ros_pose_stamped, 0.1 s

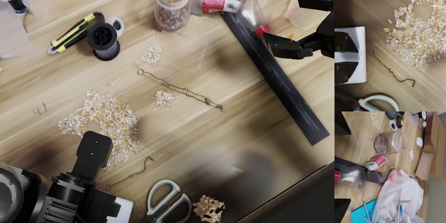R 368 -343 130, 76 22 -62, 27 -96 -1, 108. L 233 151 30, -1 -1 -100, -78 -63 2, 17. Camera 163 41 779, 22 -13 -97, -52 -86 0
right_pose: {position: {x: 0.3676, y: -0.3427, z: 0.1297}, orientation: {x: -0.891, y: -0.121, z: -0.433, w: 0.064}}
right_gripper: {position: 0.1078}
left_pose: {position: {x: 0.2335, y: 0.1509, z: 0.0305}, orientation: {x: 0.902, y: -0.431, z: -0.005, w: 0.006}}
left_gripper: {position: 0.0169}

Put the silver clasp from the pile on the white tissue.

left_pose: {position: {x: 0.2438, y: 0.1487, z: 0.0240}, orientation: {x: 0.907, y: -0.420, z: -0.006, w: 0.003}}
left_gripper: {position: 0.0180}
